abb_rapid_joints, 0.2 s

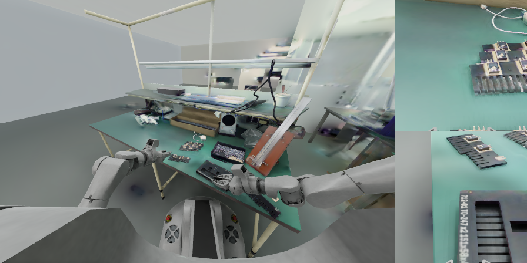R joints 13 -72 -159 -124 56 18 -12, 170 -71 32, 51 68 -53, 80 -61 0, 17. L joints 92 19 -7 -128 -13 62 -16, 345 234 81, 81 -23 -54, -28 -96 0, 33. Base. Camera -239 24 582, 87 0 -50, 0 -100 0
T_ROB_R: MoveAbsJ [12.9,-72.3,-158.7,-123.7,55.9,18.1,-12.4], vmax, fine, tool0;
T_ROB_R: g_MoveTo 16.9;
T_ROB_L: MoveAbsJ [92.2,19.2,-6.7,-128.2,-13.4,62.4,-15.5], vmax, fine, tool0;
T_ROB_L: g_MoveTo 32.9;
Set_base [0.0,0.0,0.0];

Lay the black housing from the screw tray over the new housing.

T_ROB_R: MoveAbsJ [12.6,-72.1,-158.6,-123.6,55.9,18.3,-12.5], vmax, fine, tool0;
T_ROB_R: g_MoveTo 0.0;
T_ROB_L: g_MoveTo 34.4;
Set_base [-0.1,0.0,0.0];
